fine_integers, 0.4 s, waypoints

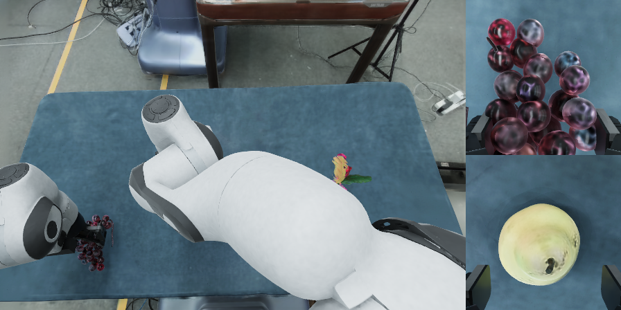R 489 109 121, -2 0 -100, -95 -32 2, 70. L 294 377 83, -27 -3 -96, -12 99 1, 55. Camera 226 -27 851, 40 1 -91, 2 -100 -1
48913,10887,12058,25378,-18295,-189,6979,29369,37712,8291,1794,-28612,129,5543

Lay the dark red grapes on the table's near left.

49195,11239,12361,25314,-18553,70,7000,27719,41438,5143,1956,-28638,203,3823
